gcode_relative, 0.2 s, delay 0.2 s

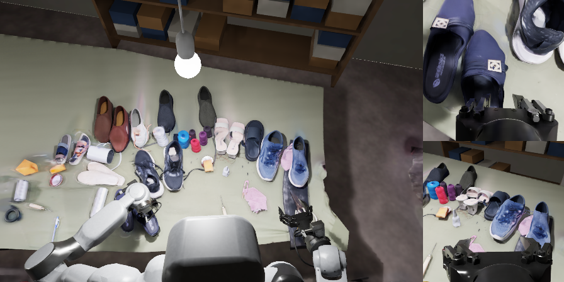R 300 -339 265, 79 19 -58, 25 -97 2, 88. L 340 253 71, 3 1 -100, 52 -86 1, 38. Camera 3 -39 1446, 45 0 -89, -5 -100 -2

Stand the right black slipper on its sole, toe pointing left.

T2 G91 G1 X-0.5 Y-0.5 Z-4.1 A0.5 B-0.3 C0.6 S0.0
